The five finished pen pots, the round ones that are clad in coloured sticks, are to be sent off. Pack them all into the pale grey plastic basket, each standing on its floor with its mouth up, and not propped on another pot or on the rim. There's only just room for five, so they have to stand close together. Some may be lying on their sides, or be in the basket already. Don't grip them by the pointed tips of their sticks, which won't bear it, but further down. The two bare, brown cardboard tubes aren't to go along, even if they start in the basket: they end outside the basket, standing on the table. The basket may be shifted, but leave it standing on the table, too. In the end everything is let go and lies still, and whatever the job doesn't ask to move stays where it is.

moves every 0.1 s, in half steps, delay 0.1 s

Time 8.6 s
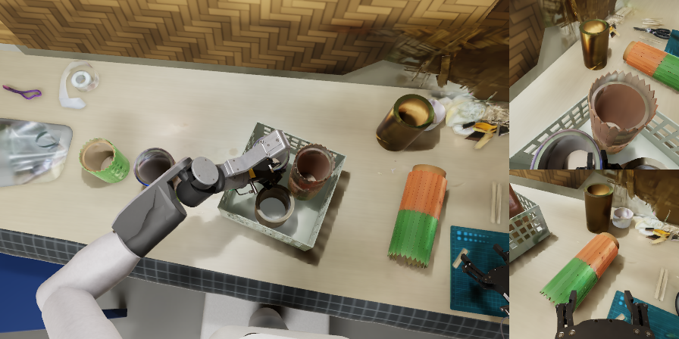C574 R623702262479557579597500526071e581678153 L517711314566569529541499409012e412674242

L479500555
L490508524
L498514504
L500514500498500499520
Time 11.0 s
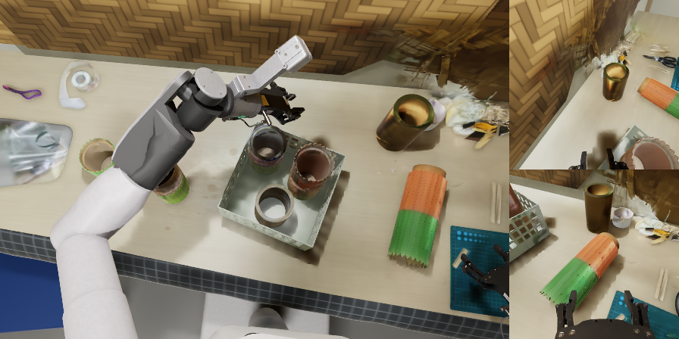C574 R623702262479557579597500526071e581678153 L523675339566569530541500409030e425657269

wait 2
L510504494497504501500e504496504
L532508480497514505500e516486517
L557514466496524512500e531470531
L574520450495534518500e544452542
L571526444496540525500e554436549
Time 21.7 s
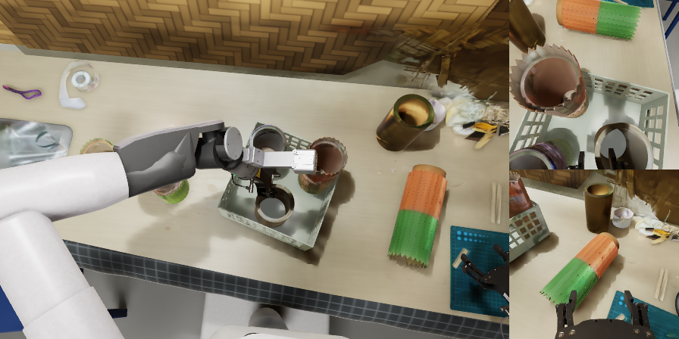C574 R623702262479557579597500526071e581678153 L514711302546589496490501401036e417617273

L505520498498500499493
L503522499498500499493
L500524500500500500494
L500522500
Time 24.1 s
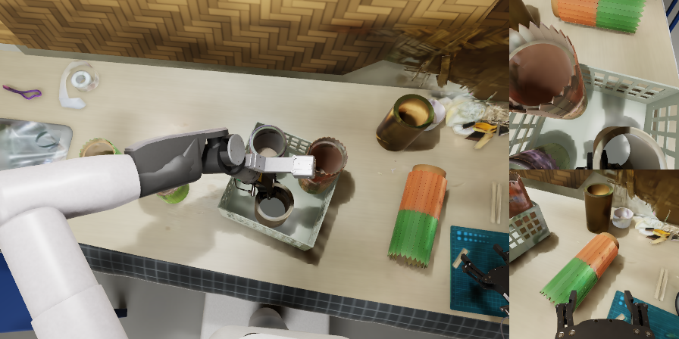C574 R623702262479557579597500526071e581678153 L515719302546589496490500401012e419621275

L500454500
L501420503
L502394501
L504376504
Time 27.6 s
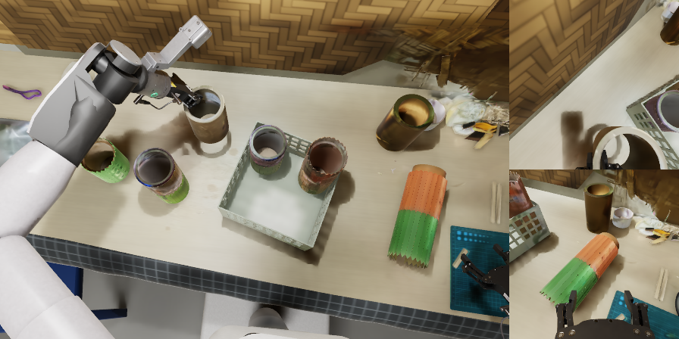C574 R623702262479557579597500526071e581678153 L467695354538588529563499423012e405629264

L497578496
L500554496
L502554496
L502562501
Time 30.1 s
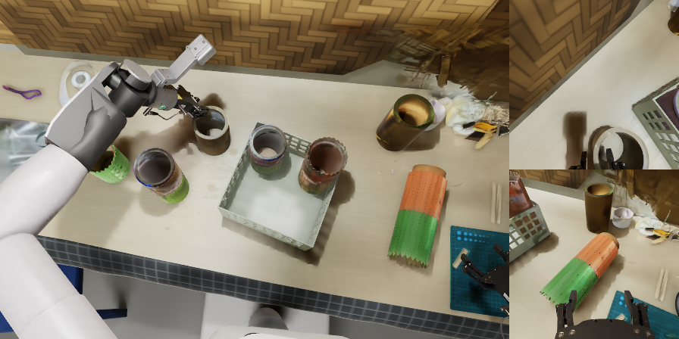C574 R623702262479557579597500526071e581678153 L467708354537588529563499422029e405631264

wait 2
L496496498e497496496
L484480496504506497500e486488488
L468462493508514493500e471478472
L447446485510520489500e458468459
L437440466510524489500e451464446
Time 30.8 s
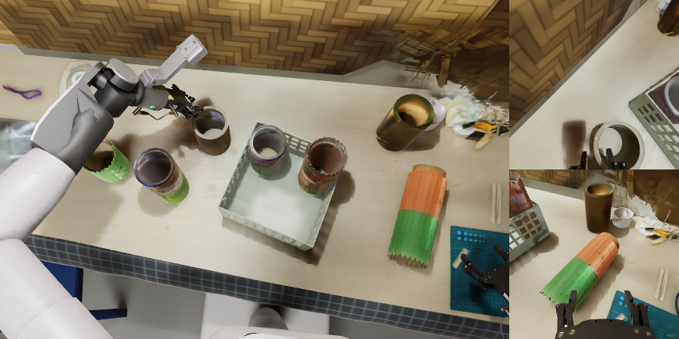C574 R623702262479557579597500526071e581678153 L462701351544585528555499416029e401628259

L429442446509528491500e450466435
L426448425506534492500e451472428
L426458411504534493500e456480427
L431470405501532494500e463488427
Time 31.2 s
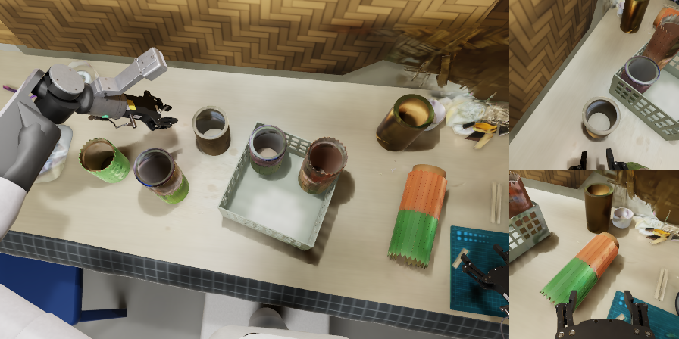C574 R623702262479557579597500526071e581678153 L448691336556581519533500406029e392622247

L441480408500530496500e470494436
L455488424499522497500e479498449
L472494453499512497500e488500470
L489496481e495500488
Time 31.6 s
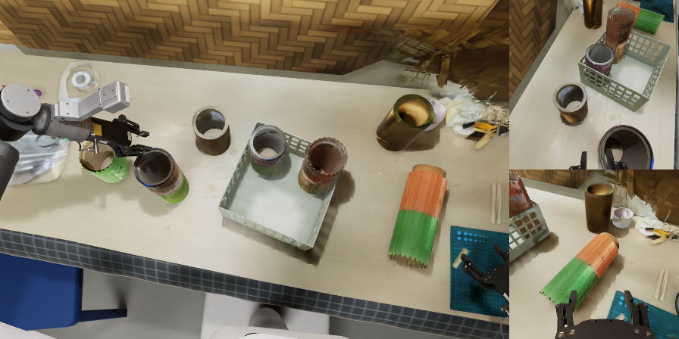C574 R623702262479557579597500526071e581678153 L439689321560579509517498401029e387621237

L496498498
hold
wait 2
L506506501502502501507
L510514503502502501507
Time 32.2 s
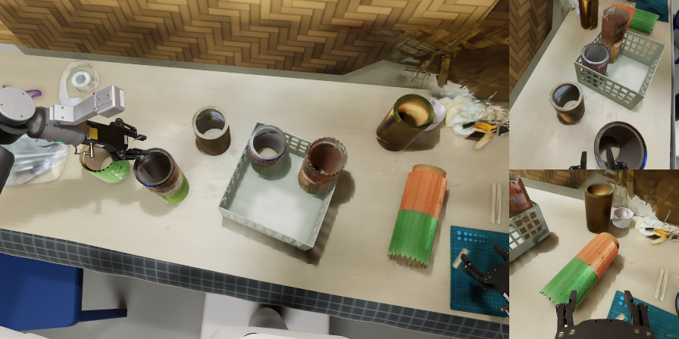C574 R623702262479557579597500526071e581678153 L438688320560579509517498401031e387621236

L513518500502500501505
L514518498
L513518497
L512520499
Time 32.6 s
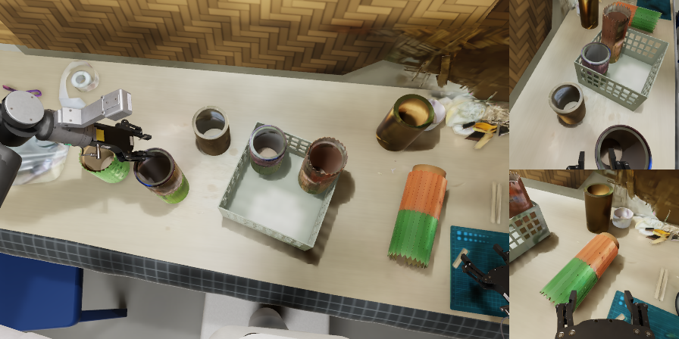C574 R623702262479557579597500526071e581678153 L441692321560579510517500401036e387622236

L512516499502502501500
L507516499502502501493
L504520500500500500493
L503522499500500500495
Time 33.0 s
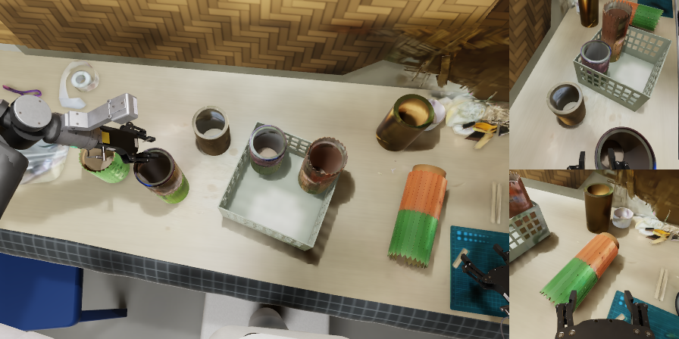C574 R623702262479557579597500526071e581678153 L442695321560579510516500401030e387622237

L500522500
L497520501
L500518500
L500516500
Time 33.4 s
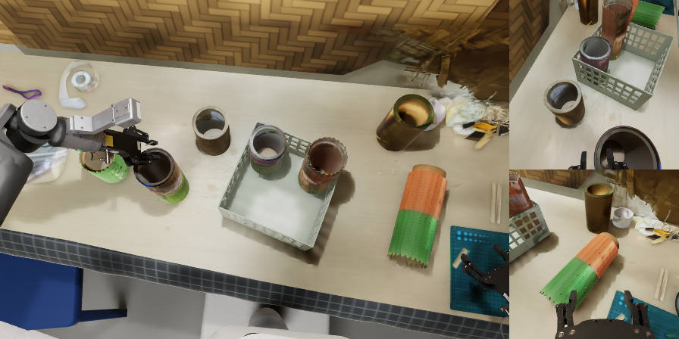C574 R623702262479557579597500526071e581678153 L442699321560579510516500401030e387622238

L500514500
L499514502
L499510502
L499506502
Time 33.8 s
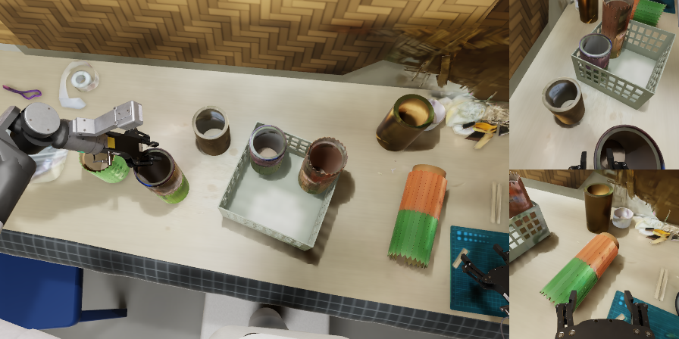C574 R623702262479557579597500526071e581678153 L442701320560579510516500401030e388622238

Le504492506
hold
hold
hold
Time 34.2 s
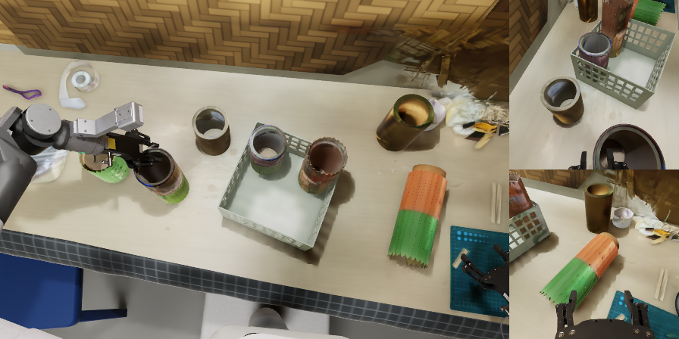C574 R623702262479557579597500526071e581678153 L442701321560579510516500401030e388622239

hold
hold
hold
hold
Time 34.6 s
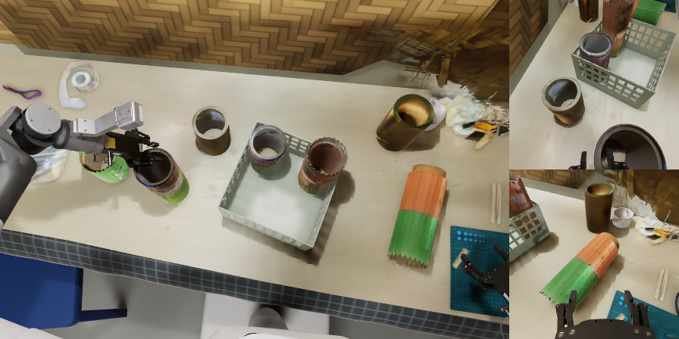C574 R623702262479557579597500526071e581678153 L442701321560579510516500401030e388622239

hold
L500500500500500500471
L500500500500500500471
L500500500500500500482
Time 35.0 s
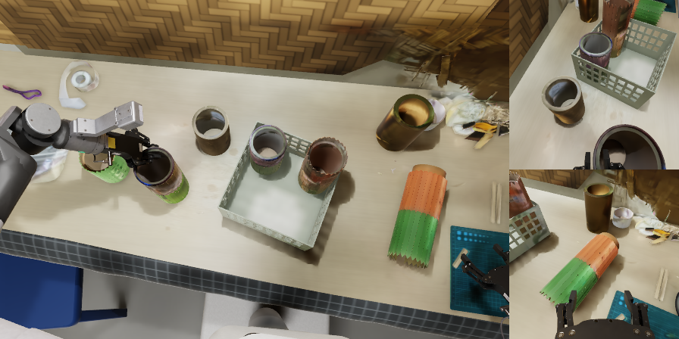C574 R623702262479557579597500526071e581678153 L442701321560579510516500401011e388622239

L500500500500500500490
L500500500500500500491
L500500500500500500491
L500492500
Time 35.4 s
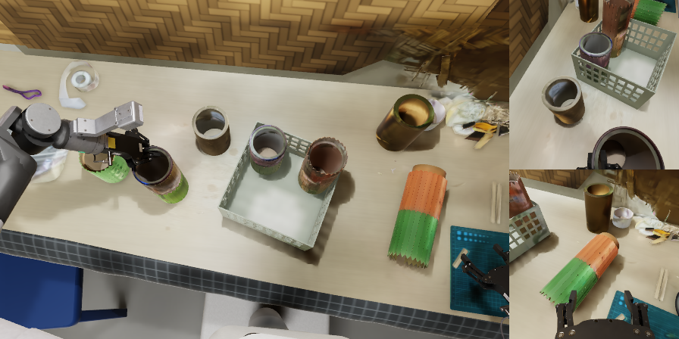C574 R623702262479557579597500526071e581678153 L442701321560579510516500401010e388621239

L500486500
L502470501
L503456499
L515428496
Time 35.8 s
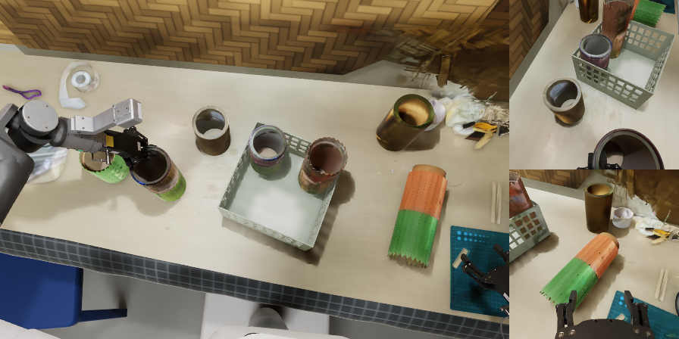C574 R623702262479557579597500526071e581678153 L442697321559580510516500401009e387621237

L529410492
L547404488
L555408485
L561414481
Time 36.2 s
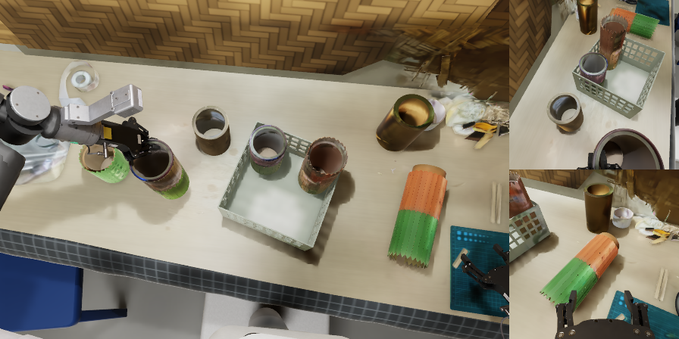C574 R623702262479557579597500526071e581678153 L449680318559580510517499401009e387619235

L564416480
L565420477
L568420476
L554438482
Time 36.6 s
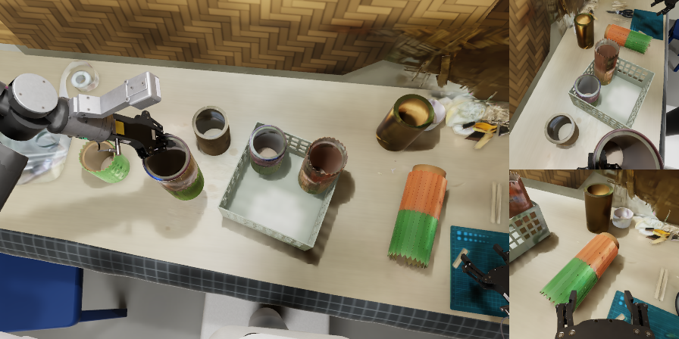C574 R623702262479557579597500526071e581678153 L462665314560580510517499401009e387617234

L539454488
L519478494
L509490496
hold
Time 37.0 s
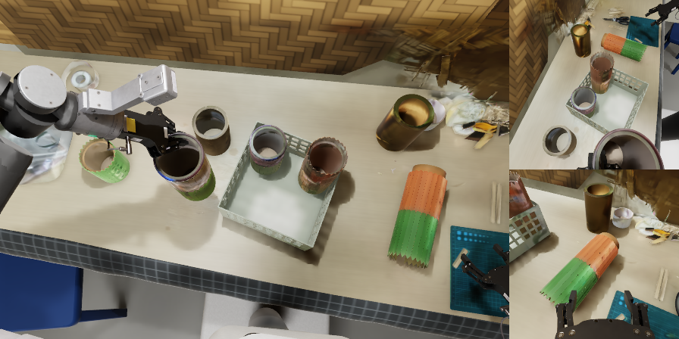C574 R623702262479557579597500526071e581678153 L467659313560579510516500401009e388615236

hold
L517496502e504496511
L560496505503506504492e517486538
L619502499504514506492e537478574
L673510482502522505492e558482603
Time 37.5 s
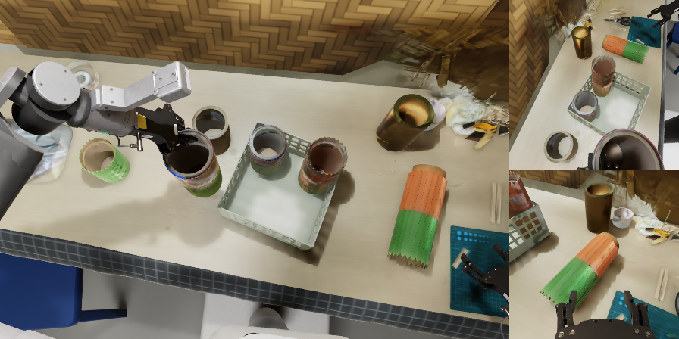C574 R623702262479557579597500526071e581678153 L478658314559580510514503401009e392614244

L703518452499526502492e576496616
L710522424498528499492e587514616
L690520403495528497492e590526601
L651514404493526496492e579532578
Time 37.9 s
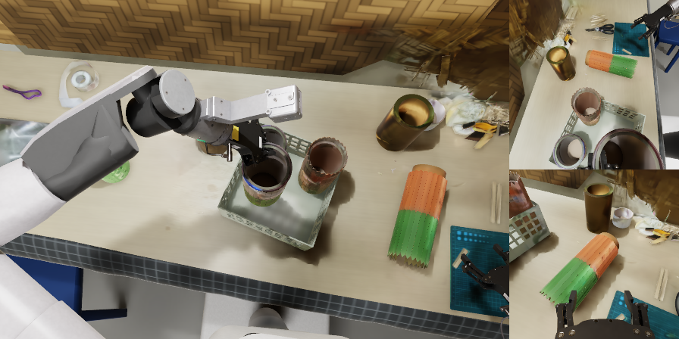C574 R623702262479557579597500526071e581678153 L517662303559580500498502400009e405614263

L592508432496518496492e553524547
L539502468499508497492e522512518
L508500493
hold
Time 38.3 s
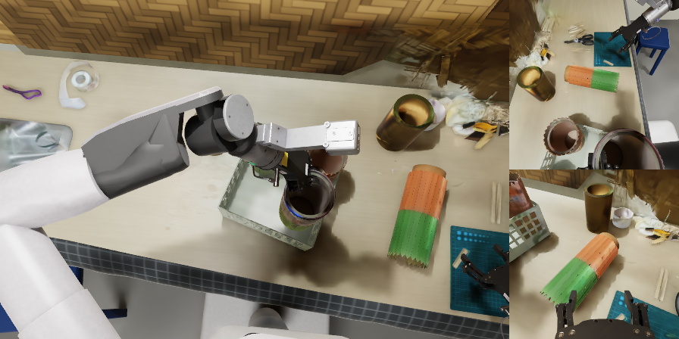C574 R623702262479557579597500526071e581678153 L529663294560580494490501401009e413618271

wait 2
L500522500498500499492
L500544500496500498492
L499566497
L498574495
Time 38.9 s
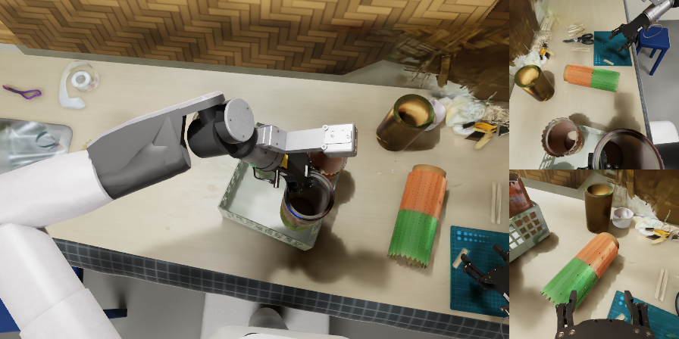C574 R623702262479557579597500526071e581678153 L529670295561579494490500401009e413620271

L497558492
L500558491
L501566494
L500558491
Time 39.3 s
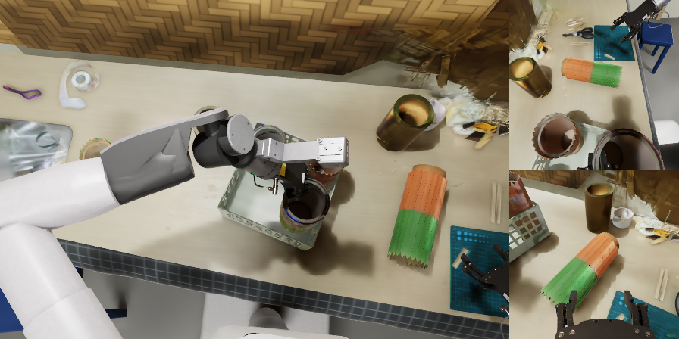C574 R623702262479557579597500526071e581678153 L529682294561579494490500400009e413626271

L500558491
L503566495
L499558493
L501542489
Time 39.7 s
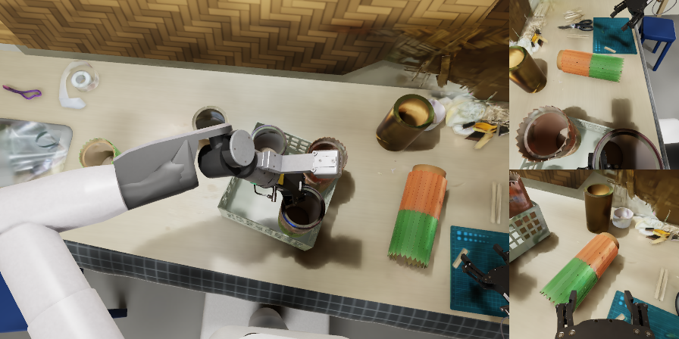C574 R623702262479557579597500526071e581678153 L529694293561579493490499401009e413630271

L504534491
L504530488
L504522491
L504516493
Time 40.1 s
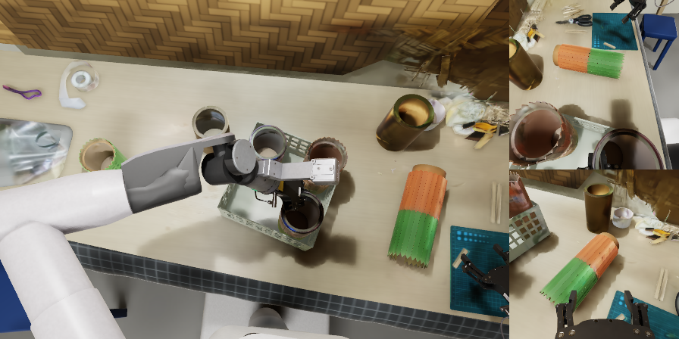C574 R623702262479557579597500526071e581678153 L530699292561579494490500400009e414633271

L502514492
L501508494498500499522
L500504496497500501522
L499504497499500502518
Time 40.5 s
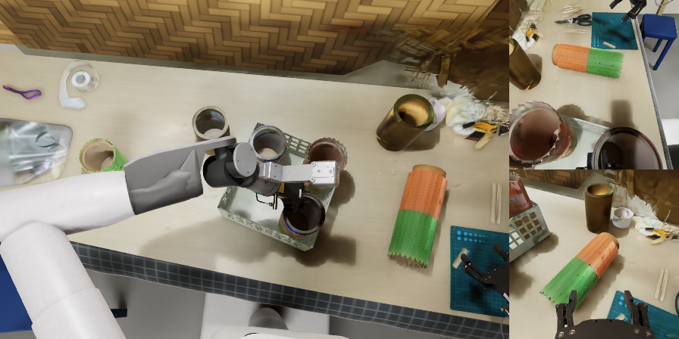C574 R623702262479557579597500526071e581678153 L531700291561579493490499400027e414634271

hold
hold
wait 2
L498486499
L500470500
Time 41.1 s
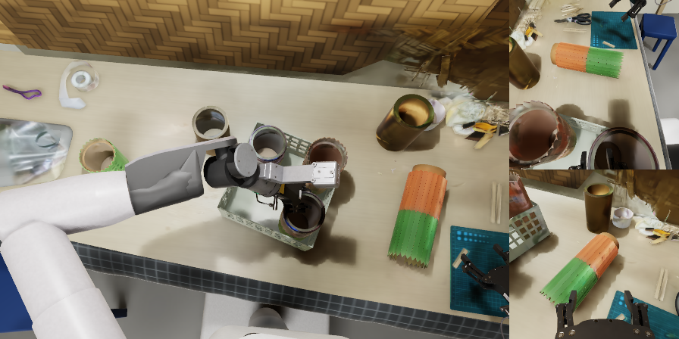C574 R623702262479557579597500526071e581678153 L530700291560579493490499400030e414633271

L500440500
L499420502
L501444503
L501478503
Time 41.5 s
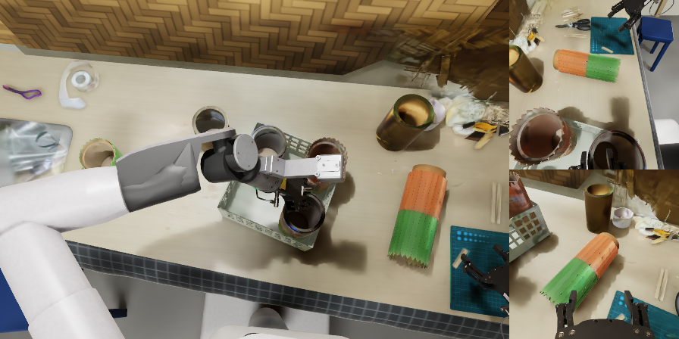C574 R623702262479557579597500526071e581678153 L531688291561579493490499400030e414629271

hold
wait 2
L487504518499496502500e494500495
L448518568499484506500e480500486
L387536636501464512500e462500470
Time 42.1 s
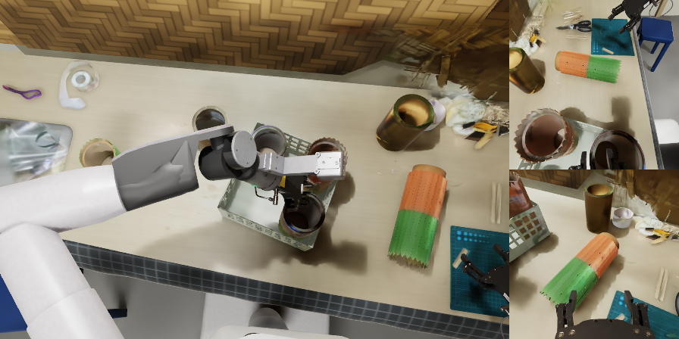C574 R623702262479557579597500526071e581678153 L527689296559580495493499400030e411629269

L315552680500448518500e446498455
L244562689495438524500e439498443
L326538614496460516500e462500463
L291538594494454517500e462498456
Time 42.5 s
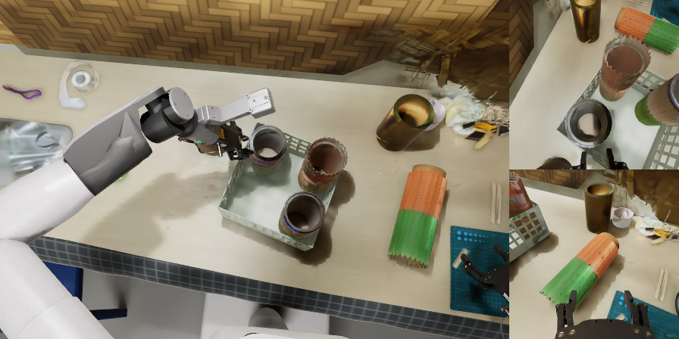C574 R623702262479557579597500526071e581678153 L488699328546588513528499404030e402628260

L202548585489442521500e450496439
L261536566494452517500e462498452
L267530522492454516500e468498453
L218530491486448520500e466496443
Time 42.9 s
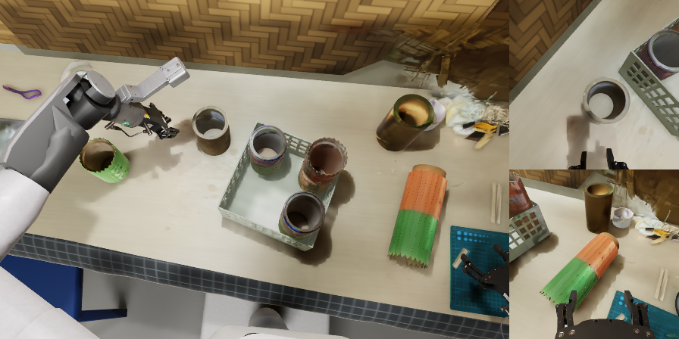C574 R623702262479557579597500526071e581678153 L443706339531593519555499416030e394628251

L275522490490456515500e473496455
L322514467490464511500e480498463
L328510454490468511500e482498464
L342508459493468510500e484498465
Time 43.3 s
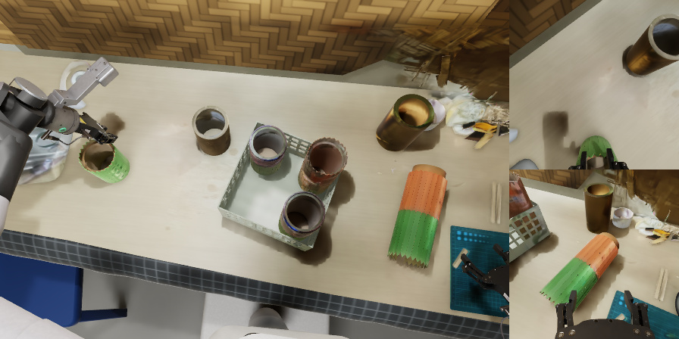C574 R623702262479557579597500526071e581678153 L397709333515597519578500437030e390627244

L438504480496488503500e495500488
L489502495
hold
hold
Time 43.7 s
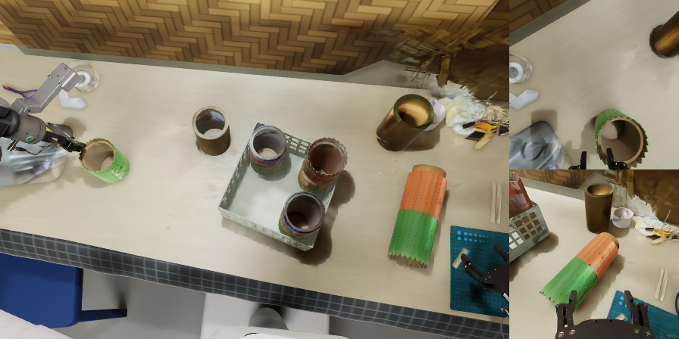C574 R623702262479557579597500526071e581678153 L390710331513598518581500441030e389627241

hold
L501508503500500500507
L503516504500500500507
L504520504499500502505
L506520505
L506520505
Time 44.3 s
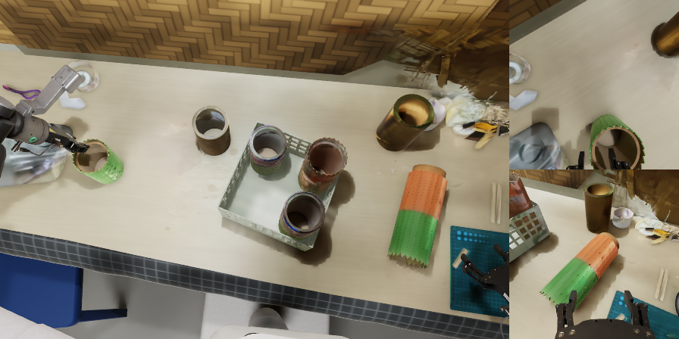C574 R623702262479557579597500526071e581678153 L390713331512598517581500441036e389628241

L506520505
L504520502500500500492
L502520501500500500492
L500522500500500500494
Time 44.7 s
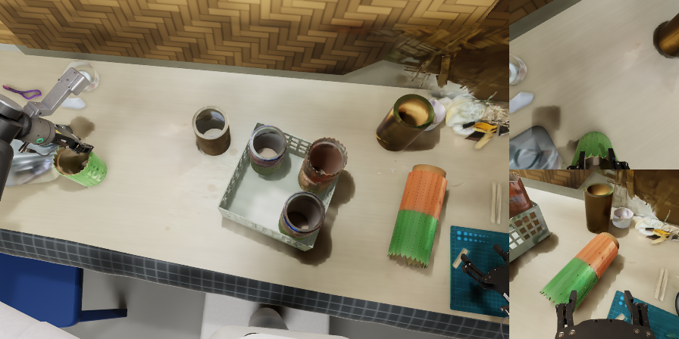C574 R623702262479557579597500526071e581678153 L391717332512598517581500442030e390629243

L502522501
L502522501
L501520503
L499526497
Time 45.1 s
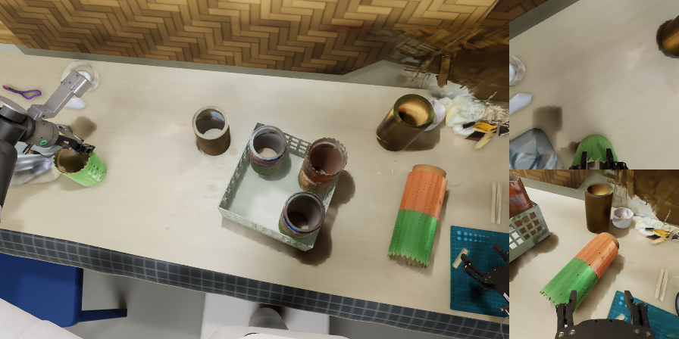C574 R623702262479557579597500526071e581678153 L391719333513597519581501442028e390630244

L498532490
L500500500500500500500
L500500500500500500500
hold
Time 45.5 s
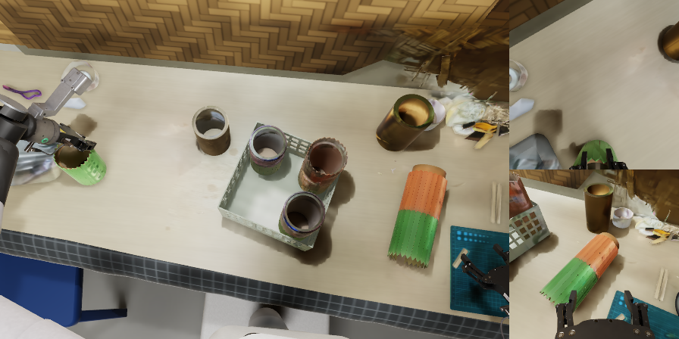C574 R623702262479557579597500526071e581678153 L392719335513597521581501442028e391630244

hold
hold
hold
L500488500500500500508
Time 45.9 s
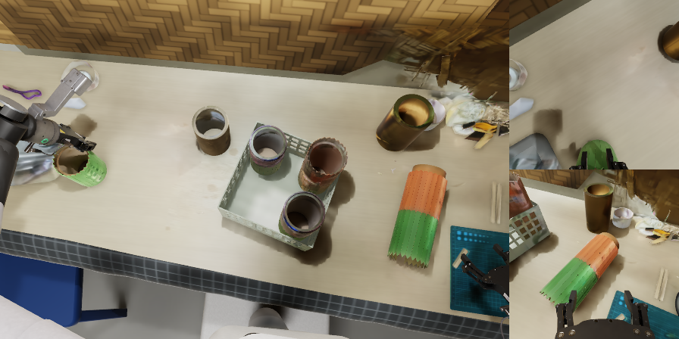C574 R623702262479557579597500526071e581678153 L392720335513597521581501442028e390630244

L500472500500500500508
L502462501500500500506
L501462503
L483464494497500501500
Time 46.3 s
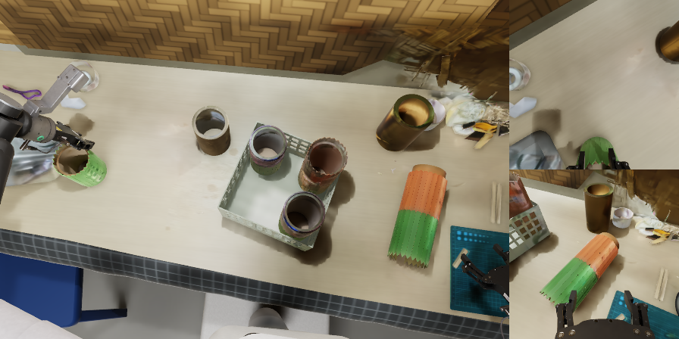C574 R623702262479557579597500526071e581678153 L392714335513597520581501441035e390628243

L464464487495500502500
L447478485
L449490486
L453498483
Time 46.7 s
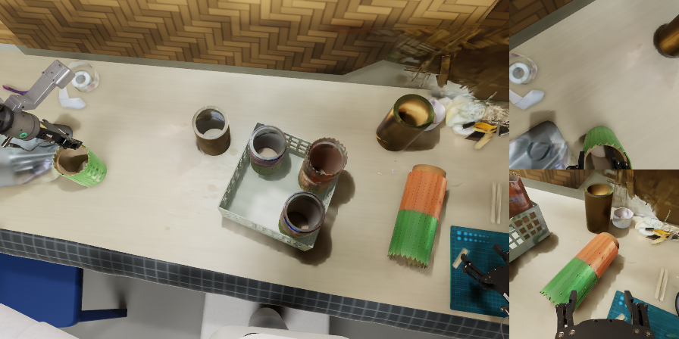C574 R623702262479557579597500526071e581678153 L384710332513598518581500441035e389627242

L471498490
L477498493
L479498492
L476498490
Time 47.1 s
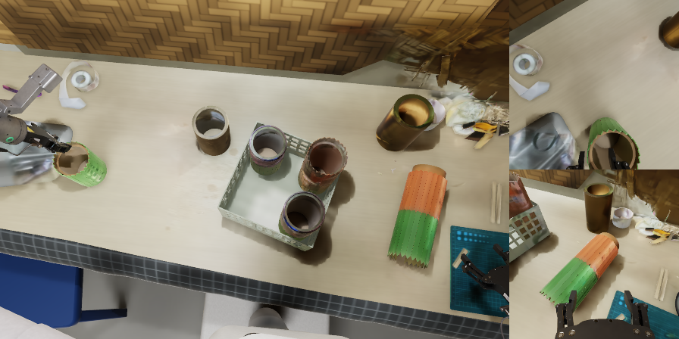C574 R623702262479557579597500526071e581678153 L379710330512598518581501441035e389627241

L481498493
L483498494
L485498495
L485500495
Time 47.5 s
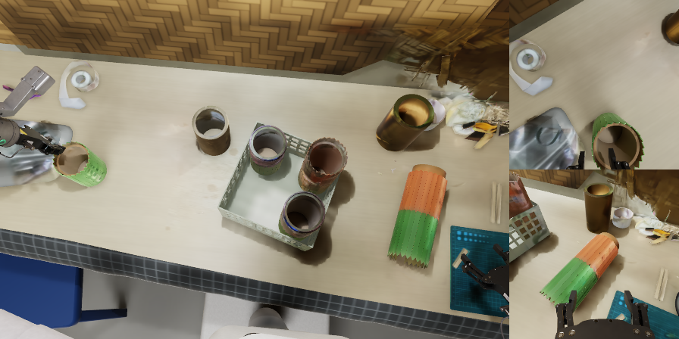C574 R623702262479557579597500526071e581678153 L376710329512598518581501441035e389627241

L485500495
L487500494
L491500496
L497500496
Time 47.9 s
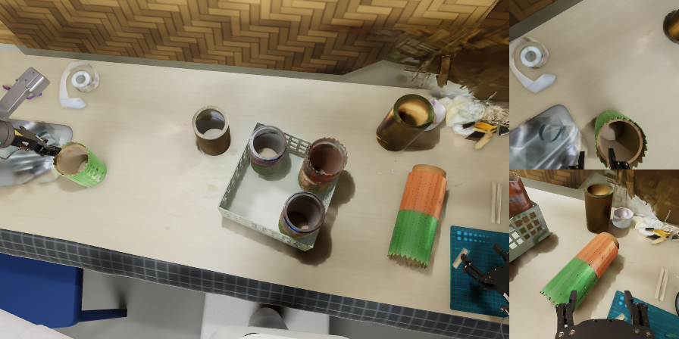C574 R623702262479557579597500526071e581678153 L374709328512598518581501441035e389627240

hold
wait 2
L500508500
L504514502
L504520504
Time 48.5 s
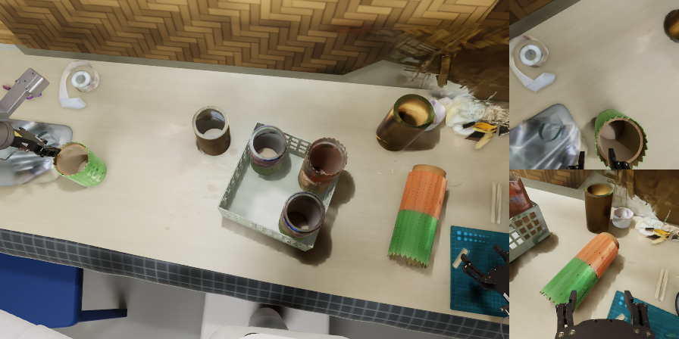C574 R623702262479557579597500526071e581678153 L374711328512598518581500442035e389627241

L505520507
L504520506
L504520504
L504516504
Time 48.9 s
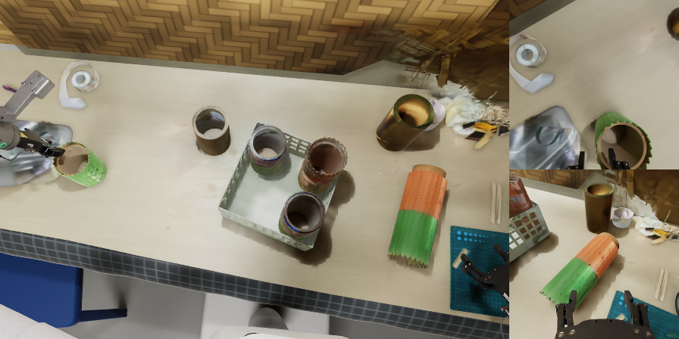C574 R623702262479557579597500526071e581678153 L374715329512598518581500442035e390628242

L503516504499500502493
L501518503500500500493
L502520501500500500495
L498520499
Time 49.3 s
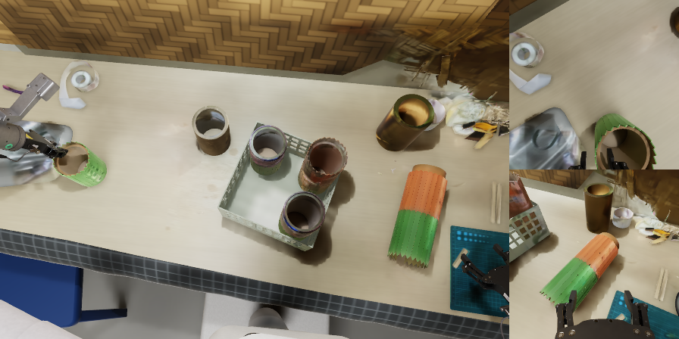C574 R623702262479557579597500526071e581678153 L375718329512598518581501442030e390629243

L502520501
L501522503
L501522503
L500520500
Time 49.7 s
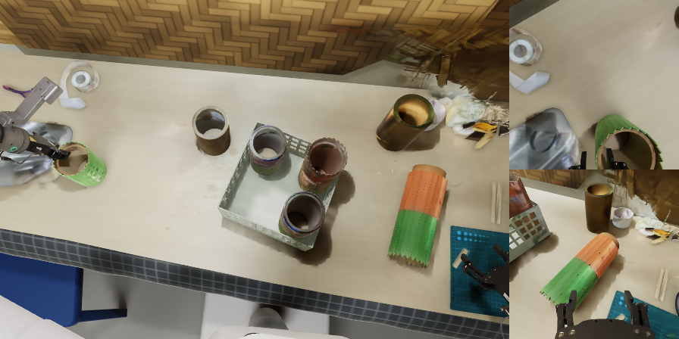C574 R623702262479557579597500526071e581678153 L375722329512598518581501442030e391631244

L500518500
L502516501
L501514503
L501514503
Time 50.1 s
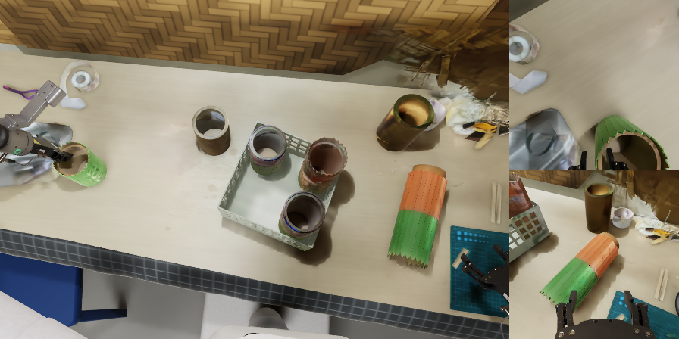C574 R623702262479557579597500526071e581678153 L375725329512598518581501442030e391632245

L501514503
L502510501
L500504500
hold
